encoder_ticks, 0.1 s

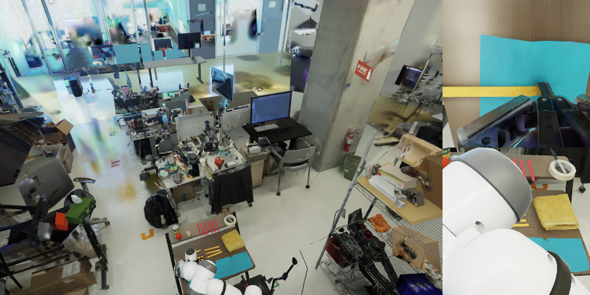R joints 59 57 -33 -107 53 147 81, 538 243 20, 0 0 -100, 100 0 0, 0. Camera -528 370 2040, 77 -27 -57, -33 -95 0
2719,2696,1675,830,2655,3724,2970,0

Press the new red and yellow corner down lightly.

2729,2675,1666,810,2649,3722,2971,0
